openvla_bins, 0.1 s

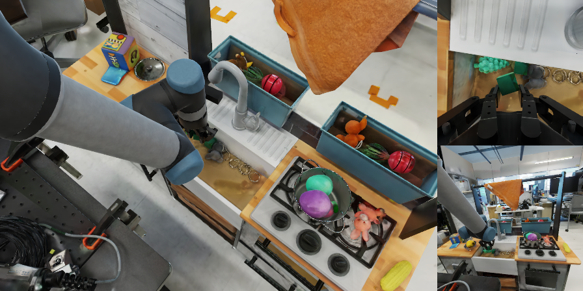R -64 -29 901, 2 41 91, 87 44 -21, 30. Camera 772, 0 -46 -89

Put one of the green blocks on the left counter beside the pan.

129 127 125 128 130 129 0
